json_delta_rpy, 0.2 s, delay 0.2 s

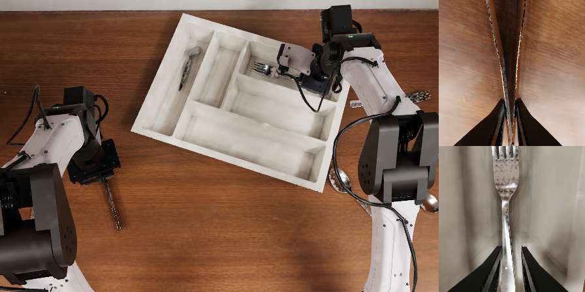R 552 -186 22, 29 16 -94, 92 -32 23, 24. L 318 281 13, -10 -2 -99, 34 -94 -1, 14. Camera 59 51 903, 34 -3 -94, -2 -100 2

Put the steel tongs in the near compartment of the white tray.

{"right": {"position": {"x": -2.9, "y": -9.5, "z": 33.6}, "rotation": {"roll": 0.6, "pitch": 2.1, "yaw": -7.3}, "grip": 0.26}, "left": {"position": {"x": 0.9, "y": 0.3, "z": 4.8}, "rotation": {"roll": 0.1, "pitch": -0.1, "yaw": 0.5}, "grip": 0.00}}
